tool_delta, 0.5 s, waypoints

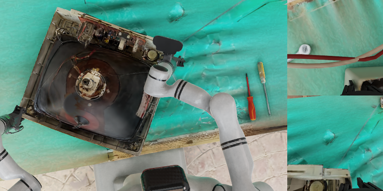R 226 1330 253, 32 87 37, 93 -21 -30, 24. L -347 1354 32, 10 97 20, 29 -23 93, 22. Camera 1449, 8 99 8, 100 -8 0

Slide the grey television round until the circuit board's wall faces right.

R499530505491498502494 L501534498492501504495
